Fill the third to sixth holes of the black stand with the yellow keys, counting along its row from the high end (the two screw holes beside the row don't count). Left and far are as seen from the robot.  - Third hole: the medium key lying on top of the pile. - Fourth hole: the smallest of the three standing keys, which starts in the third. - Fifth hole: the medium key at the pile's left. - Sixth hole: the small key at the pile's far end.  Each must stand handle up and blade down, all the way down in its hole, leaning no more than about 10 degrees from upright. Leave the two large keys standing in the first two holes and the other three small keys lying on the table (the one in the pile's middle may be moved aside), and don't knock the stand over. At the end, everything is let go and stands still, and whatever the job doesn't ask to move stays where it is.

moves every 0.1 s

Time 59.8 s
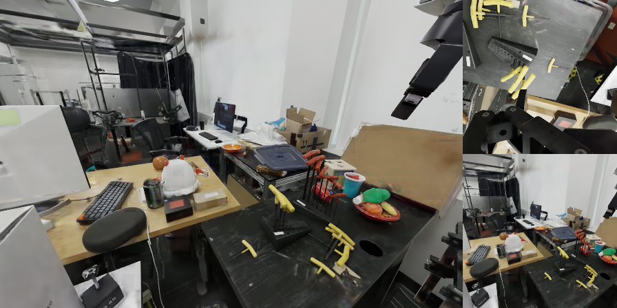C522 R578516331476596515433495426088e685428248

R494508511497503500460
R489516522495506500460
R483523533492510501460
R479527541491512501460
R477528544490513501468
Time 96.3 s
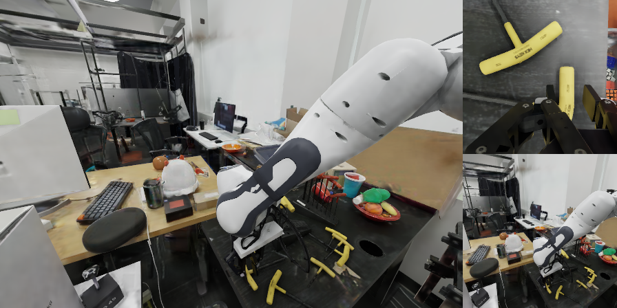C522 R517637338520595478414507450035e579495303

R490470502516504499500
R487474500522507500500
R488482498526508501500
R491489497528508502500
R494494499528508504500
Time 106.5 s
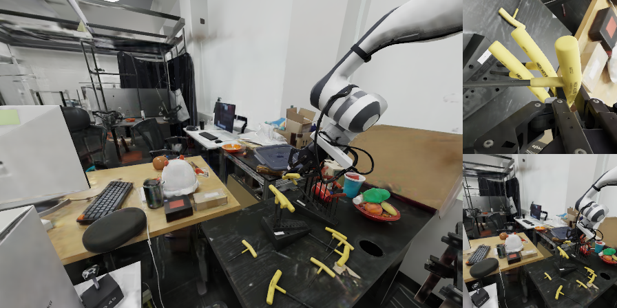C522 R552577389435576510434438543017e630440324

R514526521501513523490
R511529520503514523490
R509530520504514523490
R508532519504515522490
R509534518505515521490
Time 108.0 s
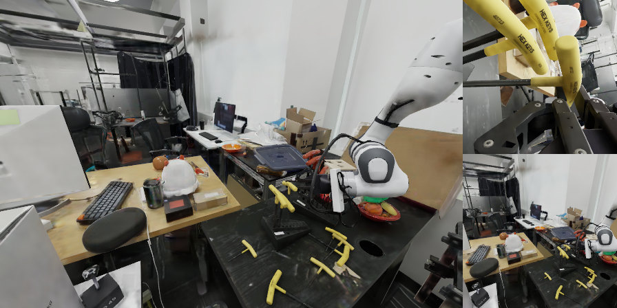C522 R556591402412526540493409541017e642462347

R498525510498504500490
R497526508498504500490
R498525506497503499490
R498524504497503499490
R499522503497503499490
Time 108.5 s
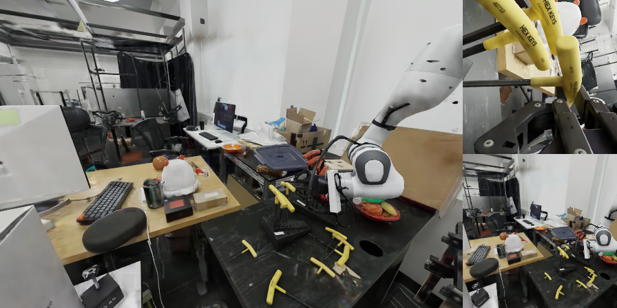C522 R555593404412525541494409541017e642465348

R499521502497503499490
R500520502497503499490
R500520501497503499490
R500518501498503499490
R500514501
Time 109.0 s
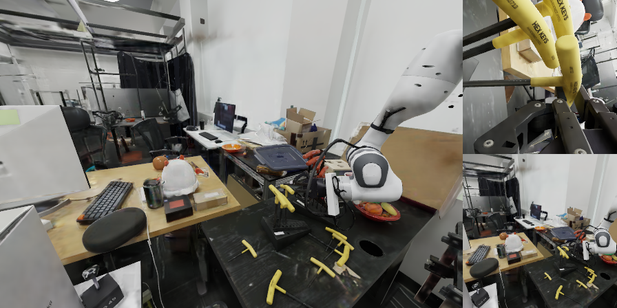C522 R555597404413526543494410543017e641468349

R501507502
R501501502
R501498502
R501497501
R501497499
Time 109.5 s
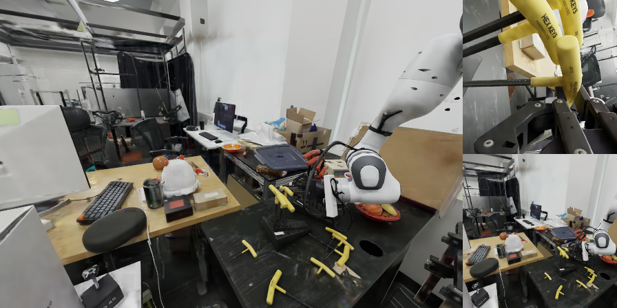C522 R555599405414526543494410543017e640469349

R501497498
R501498498
R501498498
R501498498
R501498498
R501498498
R500498497
R499499496
R498500496
R497500497
R496500499
R496500500
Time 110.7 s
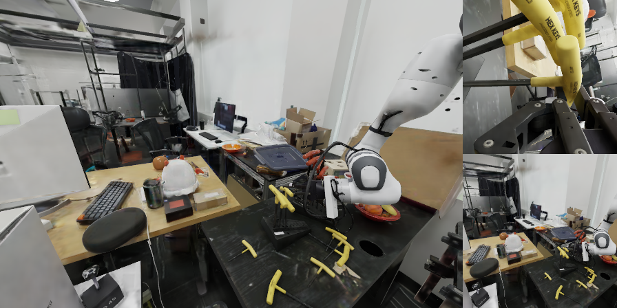C522 R555599404414527543494410543017e639469349

R496501501
R496502502
R496503502
R496504503
R495504504
R495505504
R495505505
R495506505
R495506505
R495507505
R495508505
R495508504
R496508504
R496508504
R496508504
R496508504
R496508504
R497506503
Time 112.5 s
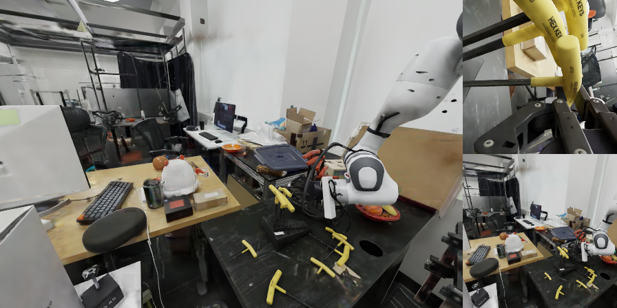C522 R554600405414526543494410543017e639471350

R498504502
R499504499
R500502499
hold
R501498499
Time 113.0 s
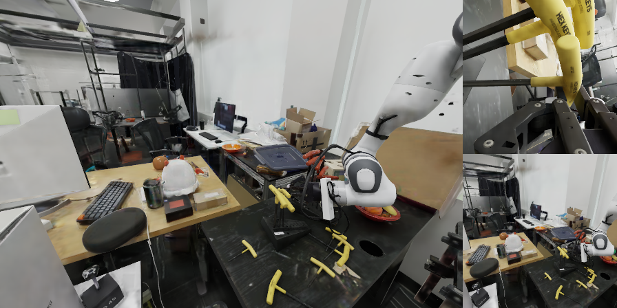C522 R553602405414526544494410543017e638472350

R501498499
R501498499
R501498499
R501498499
R501498499
R501498499
R501498499
R501497498501499500490
R501497496502499500490
R502497494505499501490
R502496491507500501490
R503496489509500502490
R505497488510501503490
R506498488510501503490
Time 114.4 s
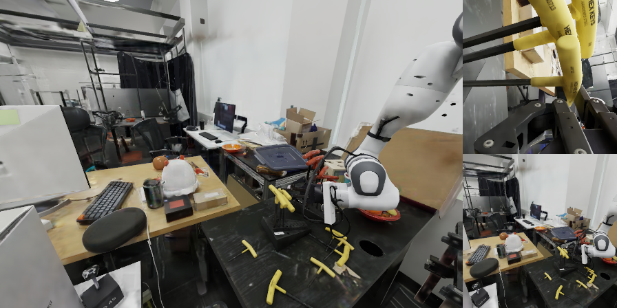C522 R553601402413522544494406535017e638473350

R506501488510502504490
R505504488510502503490
R505506488510502503490
R504506492507502503490
R503507493506502502490
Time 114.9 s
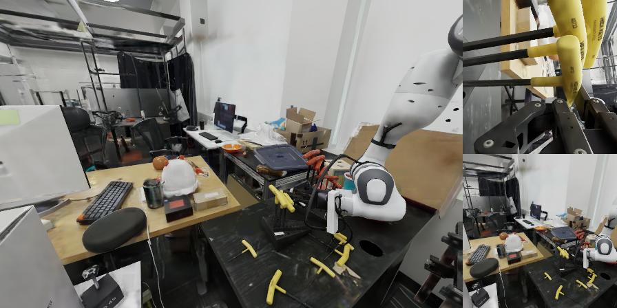C522 R554601398412516546495403525017e639475351

R502507494506502502490
R502506495505502501490
R502507495505502501490
R501507495505502501490
R501507496504502501490
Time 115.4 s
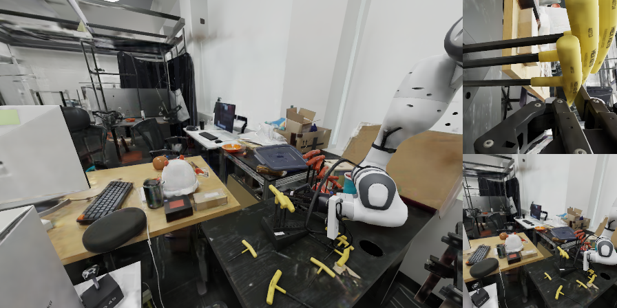C522 R553603396413515546494402520017e639477352

R501507497503502501490
R501505498502502501490
R501504499
R501504499
R501504499
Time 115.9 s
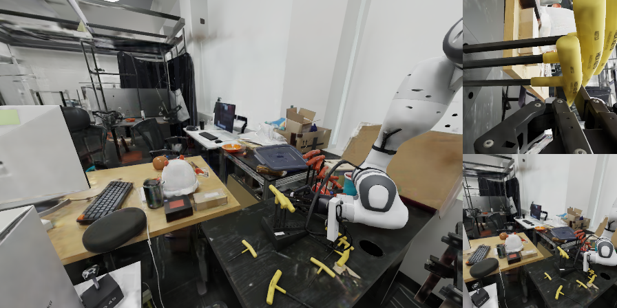C522 R553604395413515547494402519017e639478352

R501503499
R501503500
hold
hold
hold
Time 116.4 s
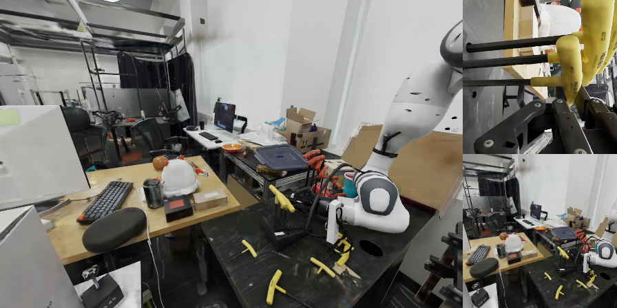C522 R554605395413513548495402518017e638479352

hold
R499499501
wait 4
R499499501500500500518
R500500501500500500518
R500500500500500500518
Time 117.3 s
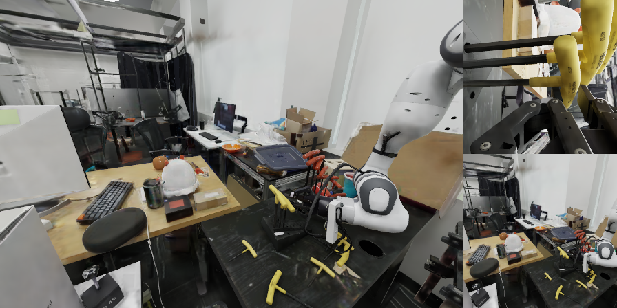C522 R554605395413513548495402517028e638479352

R501500500500500500511
hold
hold
R504500499
R506500499
R510500498
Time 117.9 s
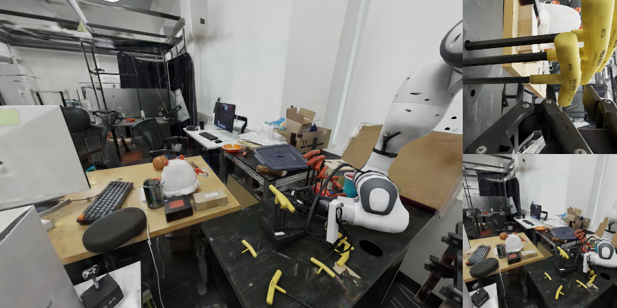C522 R554605396413513548495402517035e639479352

R514500497
R520494492497496496500
R525489486494492492500
R525481481490486488500
R524474478488483485500
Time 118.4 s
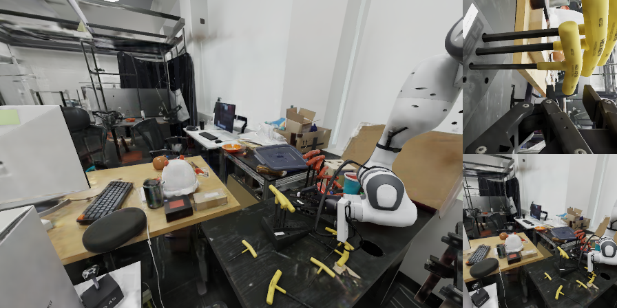C522 R561605394411521542487403520035e639474351

R520469475488481483500
R517468472487481482500
R511469468487482481500
R507470466487483480500
R503471464487484479500
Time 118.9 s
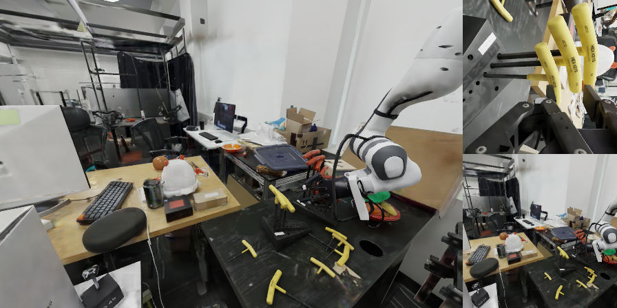C522 R564596386411543517462412527035e638455341

R501472464488485478500
R498472465489487476500
R496472465489489475500
R492474465490492474500
R489475465492494474500
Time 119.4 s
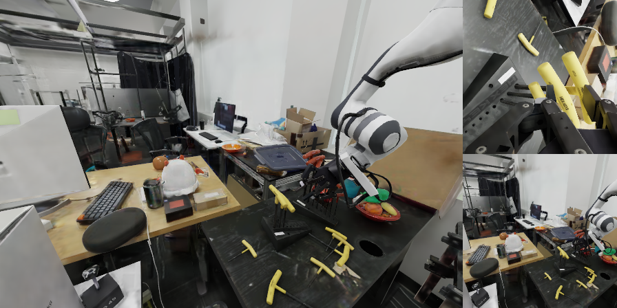C522 R560588376424565497437428529035e632443329

R486479465494496474500
R485482466495497475500
R485488469497499476500
R485492472499501477500
R486499476500502478500
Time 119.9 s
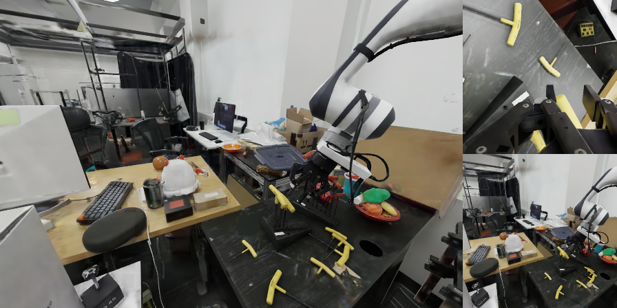C522 R551583364448584488417453529035e624436316

R486504478501503479500
R486511482503505479500
R486516485504506480500
R484524487506507480500
R482531489507507480500
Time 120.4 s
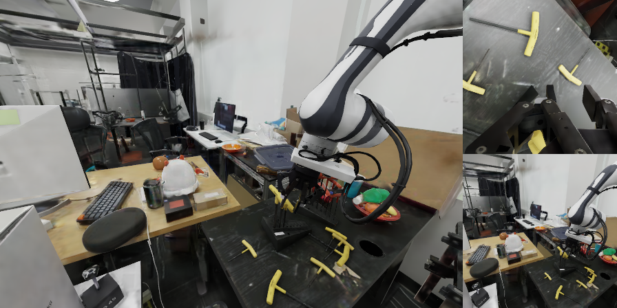C522 R543586353473596491408477532035e613438306

R480538492509508480500
R478543494511509480500
R483534500510506486500
R484536499511507486500
R485538499512508484500
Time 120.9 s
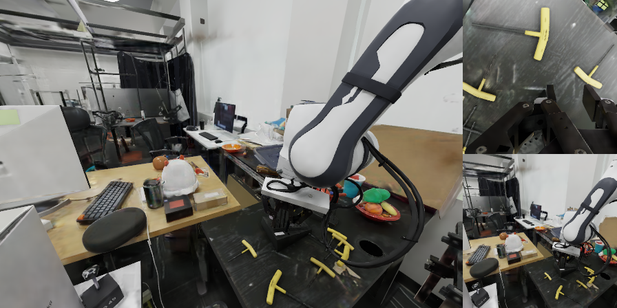C522 R536598346494600504408493539035e596447293

R489530502510506487500
R488534497512506486500
R489537494514507485500
R491541491517509483500
R491544488520509483500
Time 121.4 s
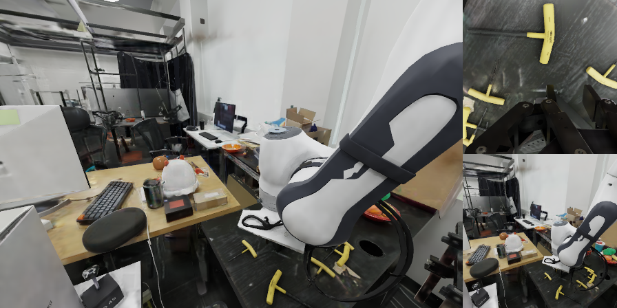C522 R533609341512598518412502548035e585460276

R492546486522508483500
R495546488523508484500
R497535497518505488500
R499531501517504490500
R501527503515505491500
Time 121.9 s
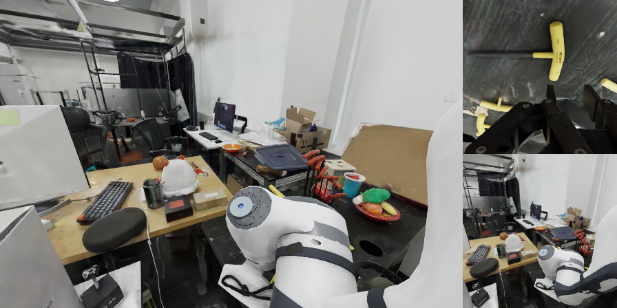C522 R531621332528588538417502556035e579480255

R503525503514505491500
R502520503511503493500
R504519507508502494500
R506517511505501495500e496521506
R508516514503501496500e495516511
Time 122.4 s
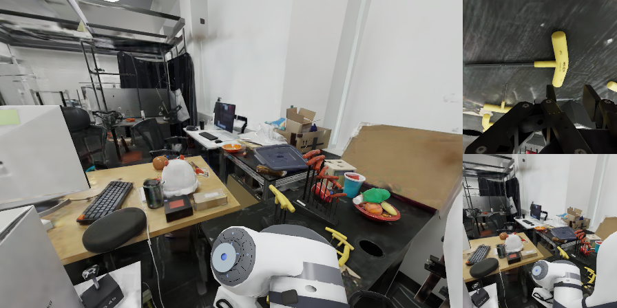C522 R531627331534582546419500559035e578491249

R508515514502501497500
R508515512501502497500
R507515510501501497500
R507516509501501497500
R507515508501501497500
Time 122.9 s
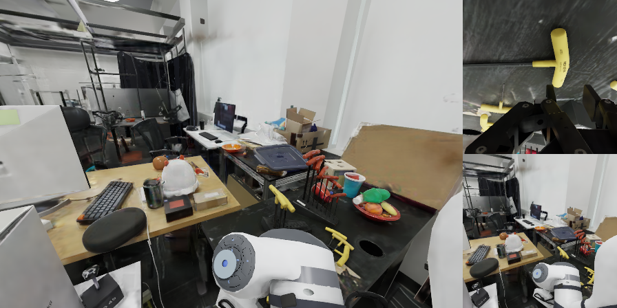C522 R532630333535581548419500559035e578494250

R506513507
R505511506
R505509505
R505508505
R505507505
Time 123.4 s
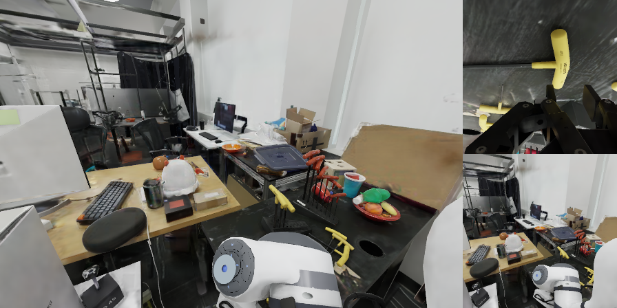C522 R533631334535580549419500559035e578496250

R505507504
R503507502
R502505499
R500502498
R500500497
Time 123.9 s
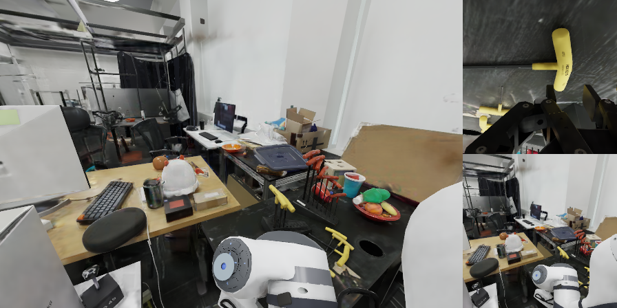C522 R534633336537580548420502560035e577496253

R500499498
hold
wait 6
R504506504501502500500
R507512507501503500500
R507513508
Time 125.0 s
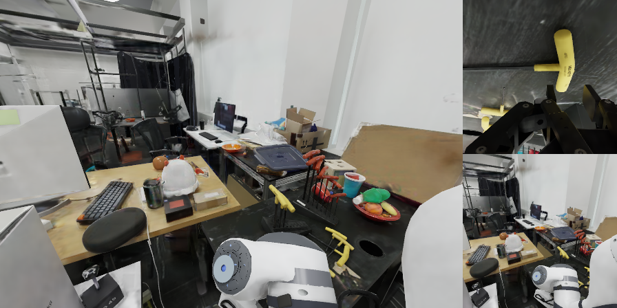C522 R535634336538579548421501561035e577497253

R506516510
R504516510500502500500
R500515508
R498515507
R498514506
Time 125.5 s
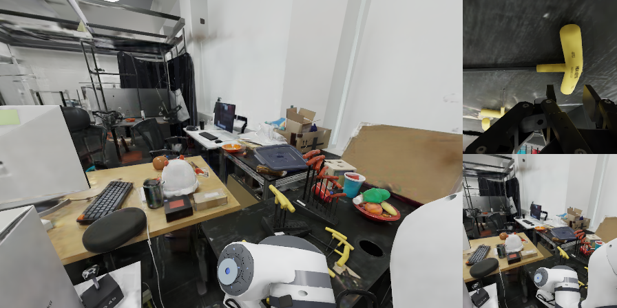C522 R538637338540578548422502562035e577500254

R498513505
R498514505
R498514505
R498514505
R497512504
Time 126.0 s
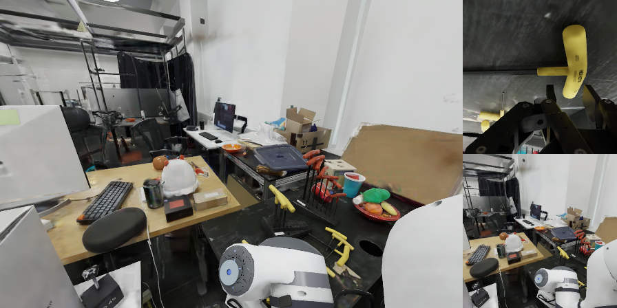C522 R539639339541578548422502562035e576502255

R496510503499500503500e498503511
R495509503499500503500e498502510
R494508503499500503500
R494506502498500503500
R493505502498500503500
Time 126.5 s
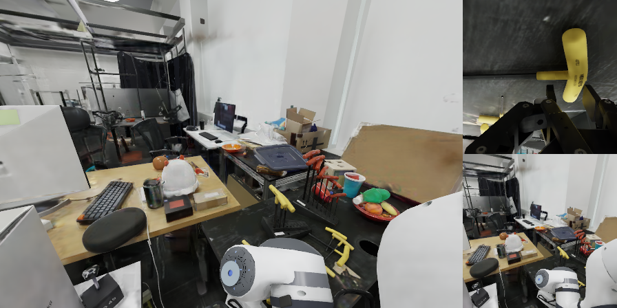C522 R539640340540578548422502563035e576503256

R495504502
R497503501
hold
hold
hold
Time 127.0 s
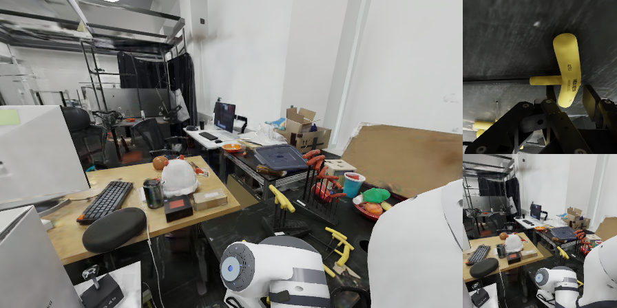C522 R538642341539579547422501563035e576503258

hold
hold
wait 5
R501498500500500500465
R501498500500500500465
R501498500500500500467
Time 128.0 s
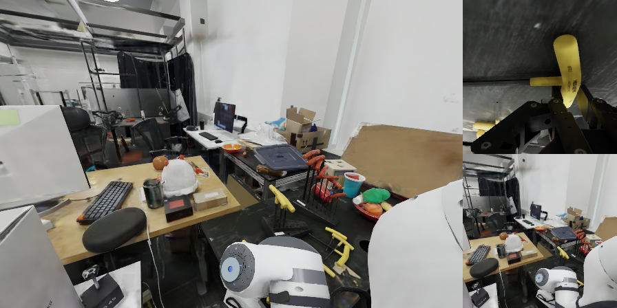C522 R537642340539580547422501563020e576503258

R501498500500500500477
R501499500501500499483
R501499500501500499483
R501499500501500499483
R502499500
R502499501
R502499501
R502499501
R501487501
R501476501
R502464502497500502490
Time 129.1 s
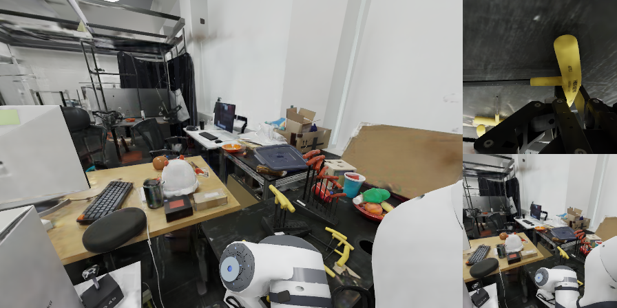C522 R538639341539579548422500563017e576500258

R504457502492500504490
R508451504485500508490
R511448507479500512490
R515448507475500515490
R517448504472500517490
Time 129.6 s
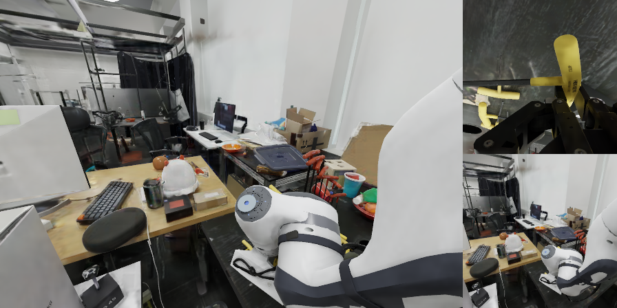C522 R541623346533588536422504562017e578480264

R517447501473500520490
R517445499474499522490
R519443499476498524490
R521442500479498525490
R524443506482498526490
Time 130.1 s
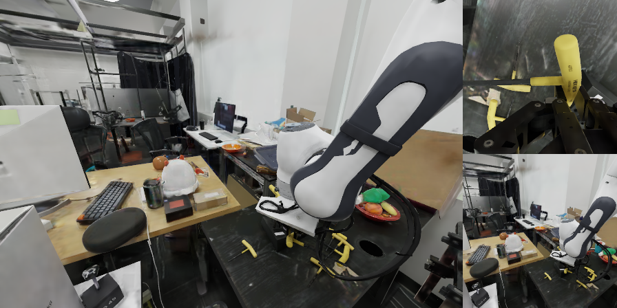C522 R549606349511599507421504561017e591452288

R527445512485499527490
R527452519490499526490
R527458525493500526490
R523468530497500524490
R520476533499501523490
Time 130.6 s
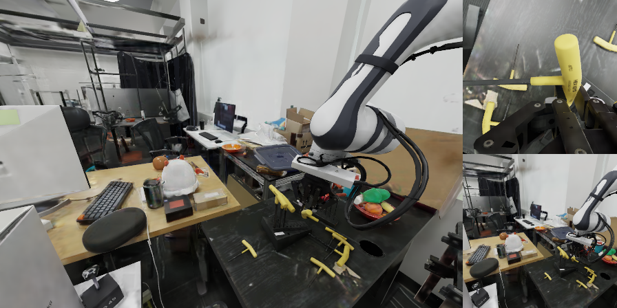C522 R558591356480598492422489561017e613437306

R516484536502502521490
R513490537503502521490
R510495538505503520490
R507498540505504521490
R503501542506505522490
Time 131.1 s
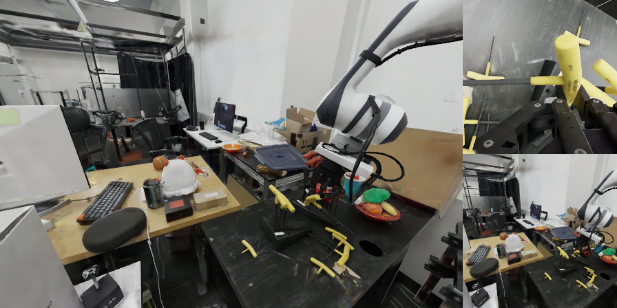C522 R564587367455589495429468562017e624436315

R502504545507505522490
R502510547510507522490
R502514547511508522490e519525541
R501518546513509522490e518528542
R502519545513510522490
